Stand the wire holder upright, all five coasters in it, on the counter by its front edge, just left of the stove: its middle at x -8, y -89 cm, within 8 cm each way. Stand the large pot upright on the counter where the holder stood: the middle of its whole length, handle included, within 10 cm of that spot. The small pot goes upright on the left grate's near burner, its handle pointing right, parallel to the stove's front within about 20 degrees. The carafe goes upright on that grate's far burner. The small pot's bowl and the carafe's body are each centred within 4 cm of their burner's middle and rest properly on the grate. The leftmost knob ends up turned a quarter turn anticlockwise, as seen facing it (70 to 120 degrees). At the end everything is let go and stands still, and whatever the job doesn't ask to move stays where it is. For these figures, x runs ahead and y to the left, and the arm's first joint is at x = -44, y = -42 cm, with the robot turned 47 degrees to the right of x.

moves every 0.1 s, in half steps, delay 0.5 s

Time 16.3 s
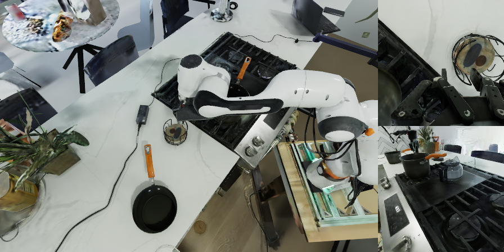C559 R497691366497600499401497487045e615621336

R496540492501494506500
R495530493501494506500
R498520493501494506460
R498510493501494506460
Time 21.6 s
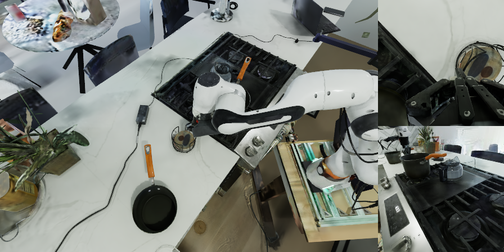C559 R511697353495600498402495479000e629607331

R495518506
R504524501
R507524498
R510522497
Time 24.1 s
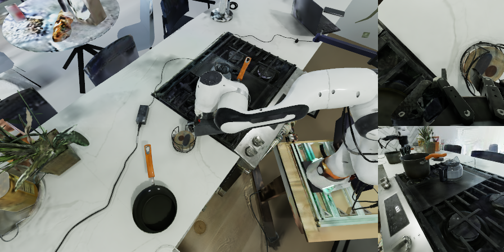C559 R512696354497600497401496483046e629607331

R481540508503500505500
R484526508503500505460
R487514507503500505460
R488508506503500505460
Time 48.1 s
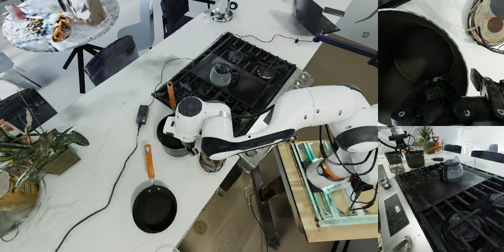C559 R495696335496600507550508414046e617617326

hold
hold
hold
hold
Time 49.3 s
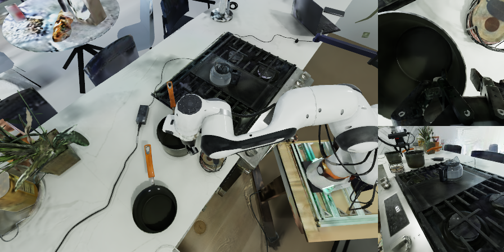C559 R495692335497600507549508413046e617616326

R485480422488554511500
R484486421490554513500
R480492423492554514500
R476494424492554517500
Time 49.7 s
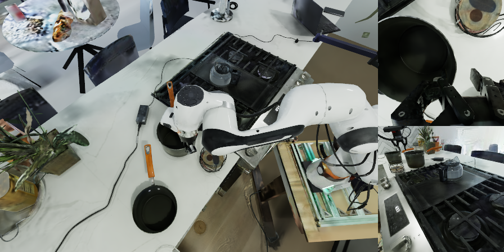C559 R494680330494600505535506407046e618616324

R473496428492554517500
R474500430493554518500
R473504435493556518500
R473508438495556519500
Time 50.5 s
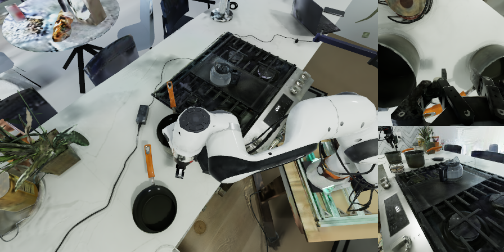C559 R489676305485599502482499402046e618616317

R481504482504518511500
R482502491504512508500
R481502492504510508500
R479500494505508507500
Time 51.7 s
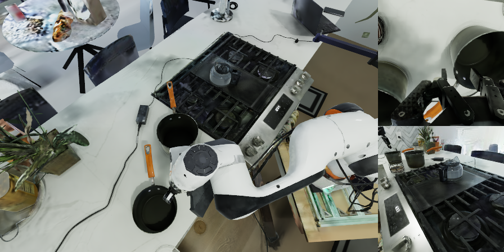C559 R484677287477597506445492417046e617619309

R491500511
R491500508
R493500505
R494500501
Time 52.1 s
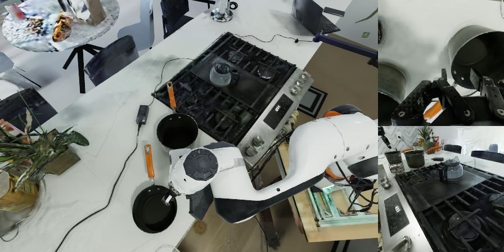C559 R483677286476597507444492417046e616619308

R496500499
hold
hold
hold
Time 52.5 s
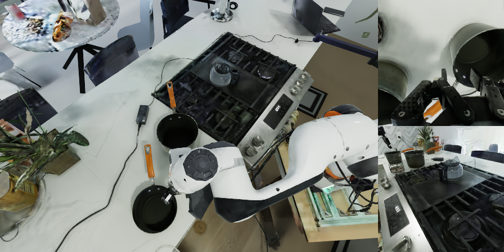C559 R483677287476597508444493417046e616619308

hold
hold
R492528504
R482556506
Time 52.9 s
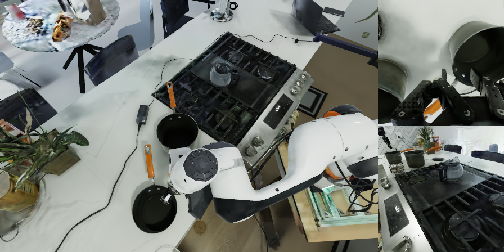C559 R482677287475596509445493417046e616620308

R474582507
R473598509
R474598510
R478590511
R484570510
R490552510
R497528508498502499460
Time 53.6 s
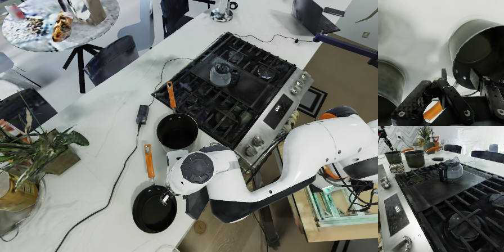C559 R479684287474596509445493417046e614622308

R501512506498502499460
R502502504498502499460
R502498504497502500466
R502498504497502500475
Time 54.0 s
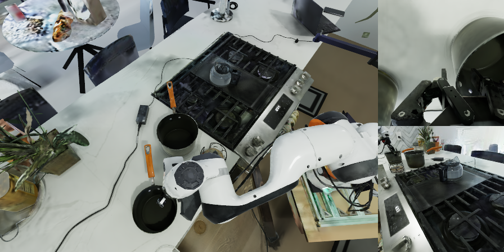C559 R476698288474596509445494417046e610627307

R502498504497502500484
R503498502498500499494
R505498504498500499495
R503498502498500499495
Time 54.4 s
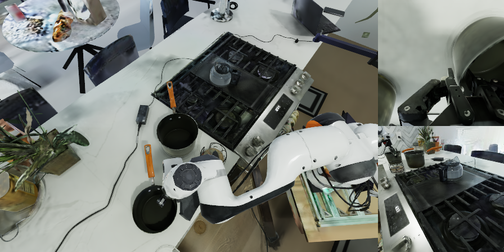C559 R475700289475596510445494417020e609628307

R503498502498500499495
R504498501
R504498501
R506498499
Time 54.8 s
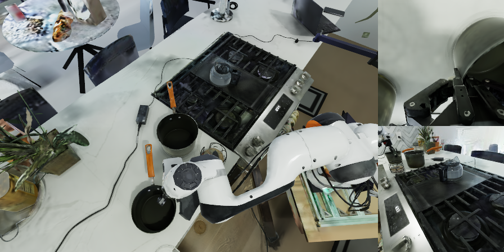C559 R475700289474596510445494417005e609628307

R506498499
R506478499
R506460499
R506442499
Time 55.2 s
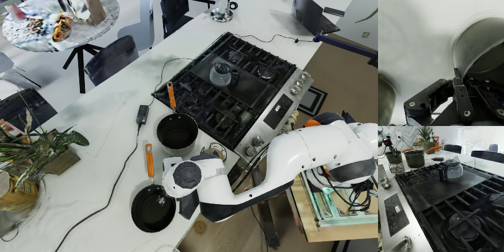C559 R475700289474596509444493417005e609628307

R504426498
R501432496
R498446496
R497464495
R497474495
R497478495
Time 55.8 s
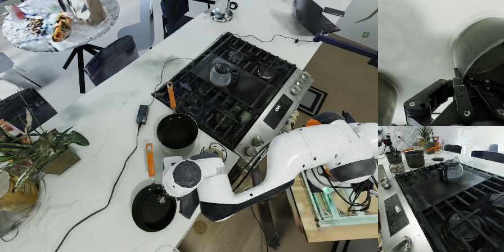C559 R476699290475596509444494417005e609628308

R497478495
R495478496
R495484496
R497492498
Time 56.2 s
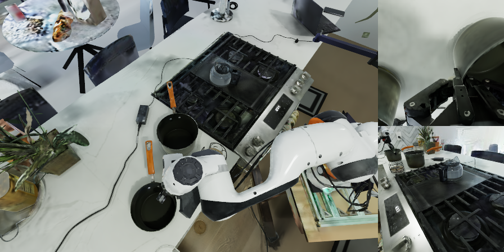C559 R476694290475596509444493418005e610627308

hold
R498504499
R498506499
R498506499
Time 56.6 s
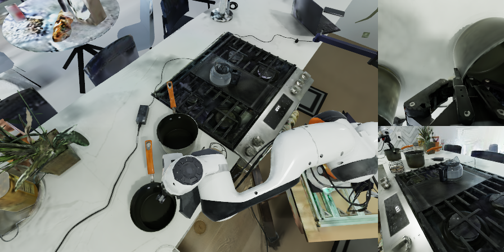C559 R476692289475596509444493417005e610627308

R498506499
R498504499
hold
hold
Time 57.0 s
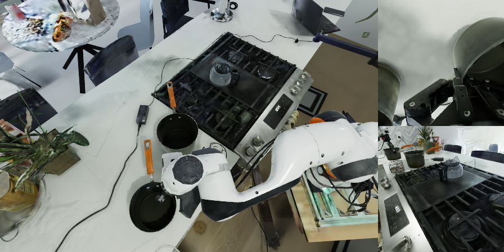C559 R476690289475596509445493417005e610627308

hold
hold
R517482514
R534466527
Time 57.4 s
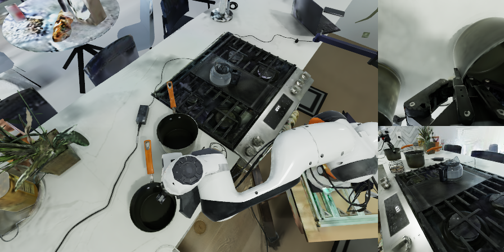C559 R476691289475596509445494417005e610627308

R557452540
R577442551499502502495
R592440555499504502495
R602446555
R610454554500506500495
R613464554500506500495
R614470553500508500495
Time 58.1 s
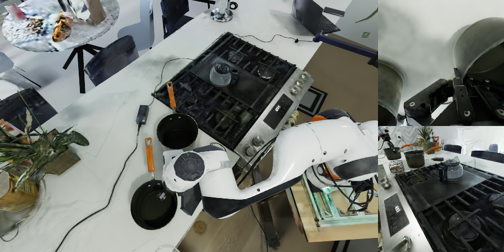C559 R477688292475596509444494417005e612624309

R614474553500510503495
R614478553500514503495
R616480554501516506495
R616484557501518506495
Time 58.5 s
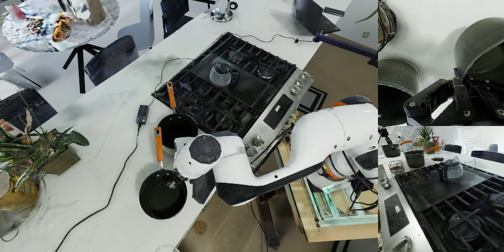C559 R487680299476597509443494418005e622613312

R615486558501520506495
R614488560502522504495
R611488560503524505495
R609490562502524507495
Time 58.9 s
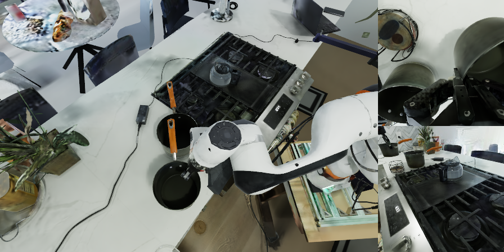C559 R500675305477597510440494420005e634604315

R607492562502526507495
R604494565502526507495
R602496568502528507495
R599498571502528507495
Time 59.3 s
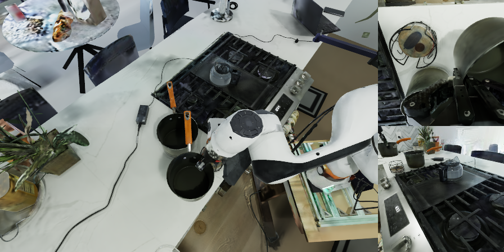C559 R513673312479597511434494425005e646598319

R596498572502530507495
R594498575502530507495
R590498577502530507495
R587498580501532506495
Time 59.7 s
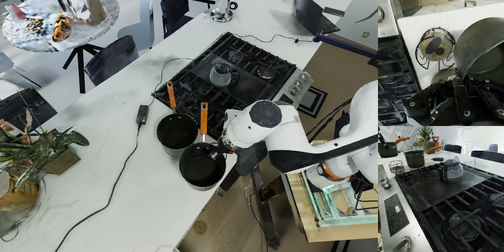C559 R525671321480597514426495433005e657594321

R586500581502532504495
R582502583502532504495
R581502585503534502495
R578504585503534502495
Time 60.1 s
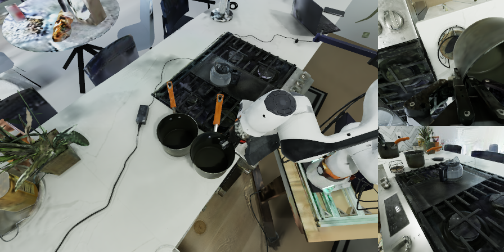C559 R536670330482597517418495443005e667593324

R577504587503534502495
R571506587503534502495
R570506589503532502495
R565510588504532501495
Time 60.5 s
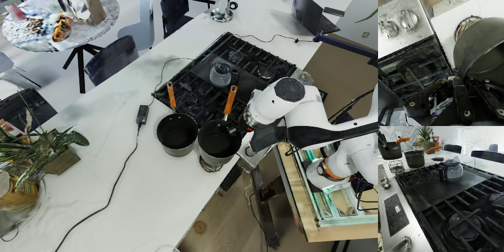C559 R545670342483597519411493455005e675592325

R563512588504532501495
R561516587504532501495
R558518587504532501495
R554522586503532502495
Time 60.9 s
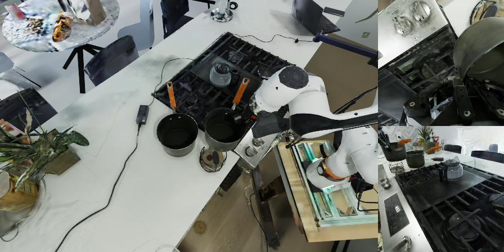C559 R553671355486597521405493469005e680592326

R550526585503532502495
R542536585503530502495
R535544584503528502495
R521538560505520504495
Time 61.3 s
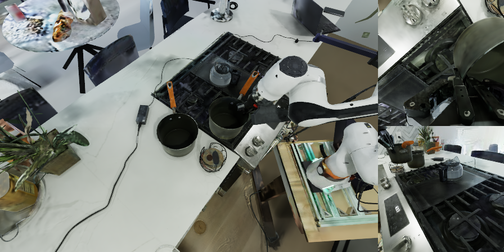C559 R559673369490597523402494483005e682592326

R514546550505516504495
R510548539505514504495
R508546532505512504495
R507548526505510504495
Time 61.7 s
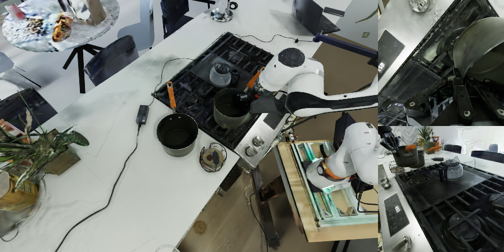C559 R566676381494597524400495497005e682592326

R505544517505508504495
R504540511505506504495
R505530507505504504495
R503526505506504505495
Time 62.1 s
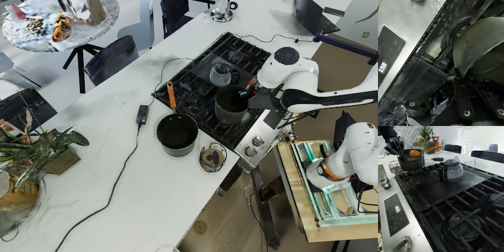C559 R568681388496597524400495504005e680592327

R505522507506504505495
R505524507505504504495
R506520505505504504495
R506520505505502504495
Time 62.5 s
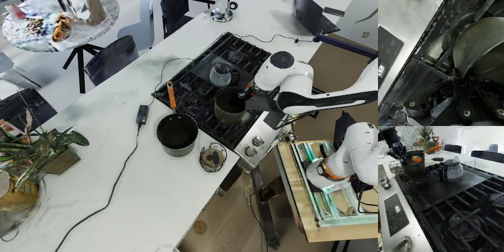C559 R569687390497597524400495507005e677592328

R505522507505502504495
R506518505505502504495
R506514505505504504495
R506510505505504504540
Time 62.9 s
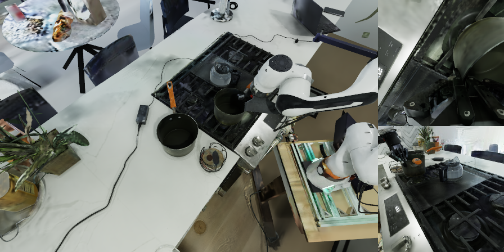C559 R569690390497597525400495507005e676592328

R505506507505504504540
R506506505505502504540
R509508502503502502531
R513512500502502501522
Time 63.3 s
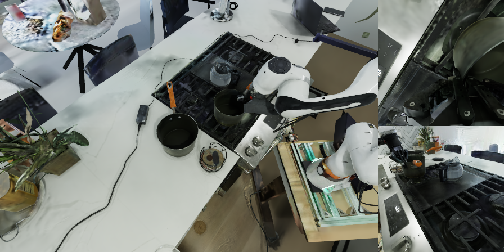C559 R569692390497597525400495507005e675592328

R514514496500502500514
R512512494500502500505
R509508495
R505502497
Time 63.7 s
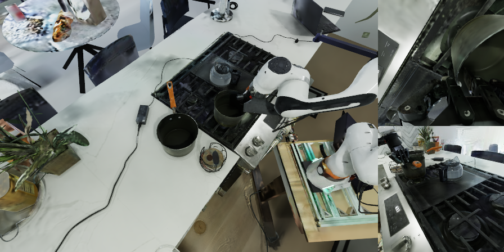C559 R568691391495596526400493507027e675592328

hold
hold
hold
hold
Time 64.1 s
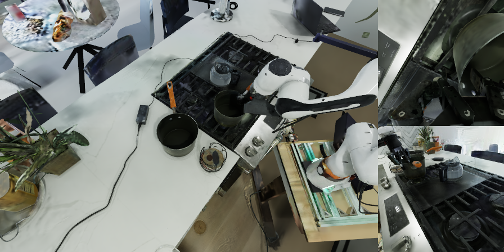C559 R569693391496596527401493508046e676592328

hold
hold
hold
hold
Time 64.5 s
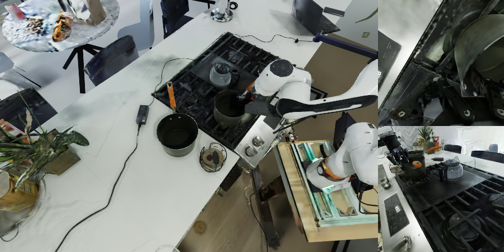C559 R569693391495596527401493509046e677592328

hold
R499474494
R501448486
R502424481498492499500
R505408478497484498500
R505410491495470496512
R505418504492458494512
R504432521491450493510
R500444536489446491500
R495454547489444491500
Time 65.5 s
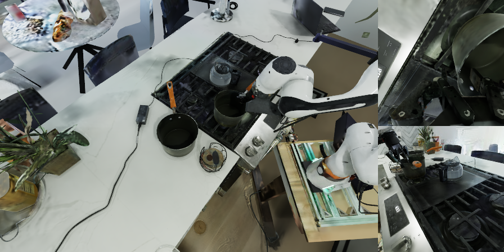C559 R569689391494596527401492508046e678592327

R490462554487442490500
R487470561489442488500
R482478568489442488500
R477486574492442488500
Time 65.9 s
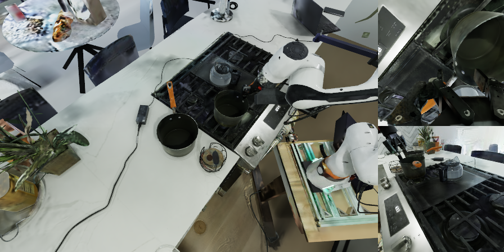C559 R570676394490596527401493489058e684593327

R475492577492442488500
R475496577492442488500
R473500576494442488500
R473502576494442488500
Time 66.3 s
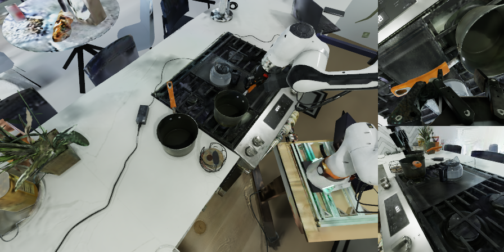C559 R571670404486597521407494464058e683593330

R473504576496442489500
R471506574496442489500
R473506576496442489500
R473506573497446490500
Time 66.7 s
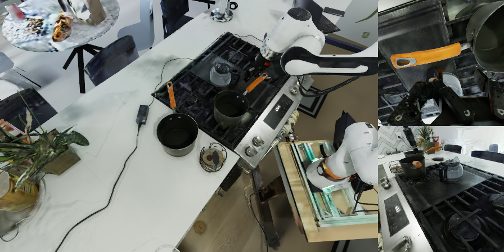C559 R571669417484597516420496441058e676593333

R474504568497452490500
R474504558499458492500
R474500538498468493500
R475500531497478495500
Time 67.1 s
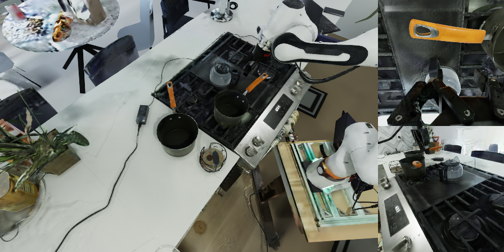C559 R571670429484598511438498422058e666594336

R476498524495484496500
R478496521497486498500
R479498519497488498500
R479498517496488499500
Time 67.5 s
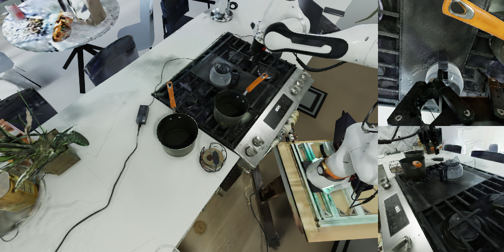C559 R570671439486599508456501410058e655597339

R480498515496490499500
R479498517496490499500
R478498511496490499500
R478500505494490501500
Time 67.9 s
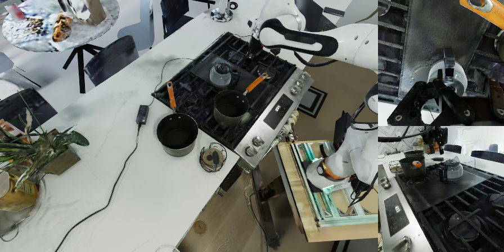C559 R570671443487599508461502408058e649599341

R478500498494492501500
R478500495494492501500
R478498493494492501500
R479498491494492501500
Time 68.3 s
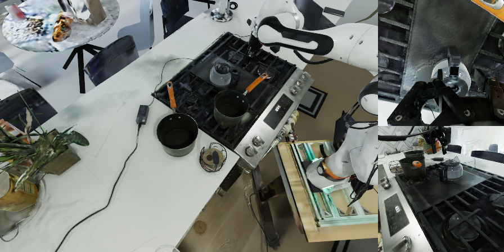C559 R570671447487599508463503407058e647600342

R481498495497494500500
R488500498
R494500501
hold
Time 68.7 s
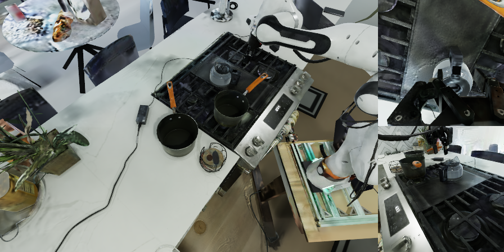C559 R570671448487599507464502407058e645601343

hold
hold
hold
R501500496
